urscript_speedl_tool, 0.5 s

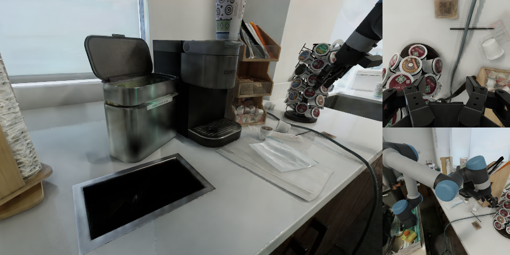R 511 130 719, -15 89 42, -89 6 -46, 62. Camera 320, 2 41 91, 100 -4 0

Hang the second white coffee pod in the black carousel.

speedl(in_tool([-0.037, 0.209, 0.162, -0.33, 0.63, -1.00]), a=5)
rq_move(70)
